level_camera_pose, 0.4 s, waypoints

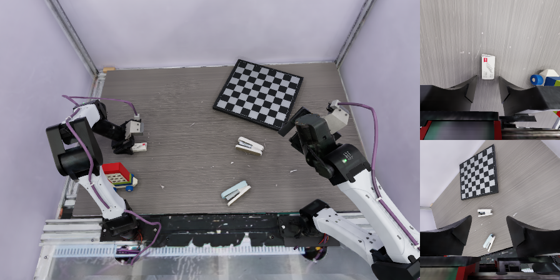R 238 709 408, 14 57 81, 80 42 -43, 87. L -345 920 491, 57 82 5, 9 0 -100, 52. Camera 948, -4 87 48, 100 4 0
R559677352514557581580542457087 L414730373557582505509500400052

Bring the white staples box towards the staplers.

R560677352 L415732373557582505510499400052
